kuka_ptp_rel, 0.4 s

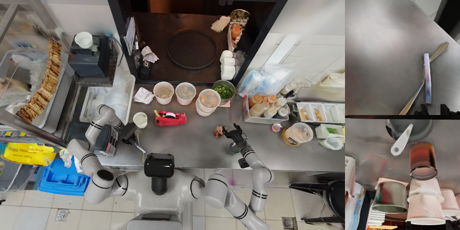R joints -31 83 -56 -121 -85 -59 -35, 334 -372 200, 84 23 -50, -30 95 -7, 62. L joints -40 -85 98 80 103 107 -84, 278 207 34, -21 -27 -94, -79 61 0, 26. Camera -35 -42 1185, 40 0 -92, 3 -100 2

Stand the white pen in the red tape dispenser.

R: GRIP(62.0)
L: PTP_REL {A1 0.77, A2 -0.55, A3 0.40, A4 2.51, A5 0.01, A6 -0.12, A7 -1.99}
L: GRIP(24.7)
